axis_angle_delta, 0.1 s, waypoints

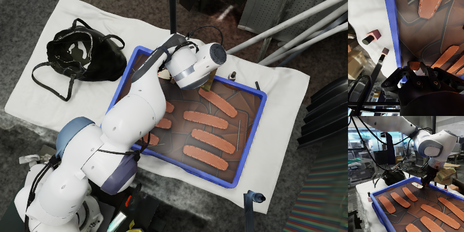R 651 -181 114, 2 43 -90, -100 5 -1, 41. Camera 229 -324 1272, 21 7 -97, 33 -95 0

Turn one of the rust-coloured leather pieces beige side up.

position: 0.0 0.0 0.0; rotation: -0.81 0.51 -0.28 0.4; gripper: 6.2
